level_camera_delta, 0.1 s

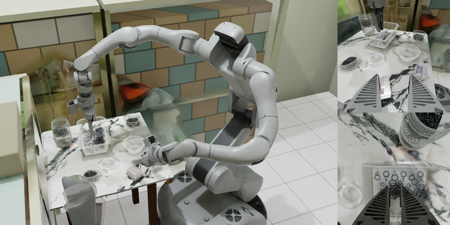R -418 1187 1546, 1 100 0, -28 0 96, 27. L -136 1177 1320, -46 64 62, 80 0 60, 79. Base. Camera 1276, 0 56 83, 100 0 0

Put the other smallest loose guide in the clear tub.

R489516498499503501501 L500500500500500500501 B500500500
